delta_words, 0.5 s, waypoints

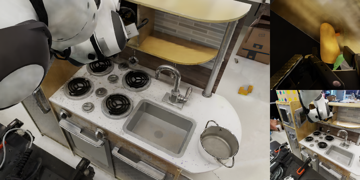R -70 487 778, 14 63 76, -92 37 -14, 52. Camera 832, 0 76 65, 100 0 0

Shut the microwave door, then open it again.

R left 19 up 33 near 64 tipnear 1 cw 4 tipleft 1 open 1
